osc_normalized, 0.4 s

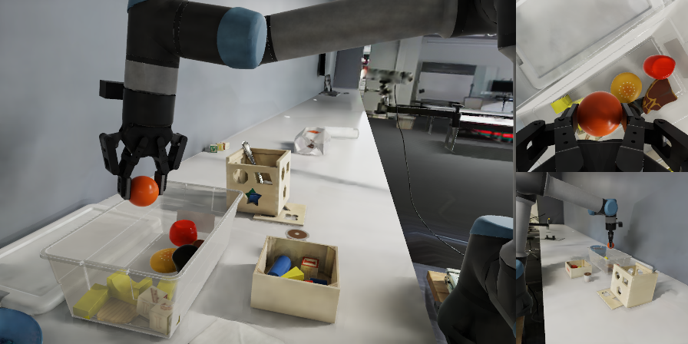R 605 161 164, 9 3 -100, -51 -86 -7, 48. Camera 302 620 361, 23 -93 -29, -96 -26 7

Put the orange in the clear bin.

[0.013, 0.026, -0.369, 0.000, 0.000, 0.000, 0.83]
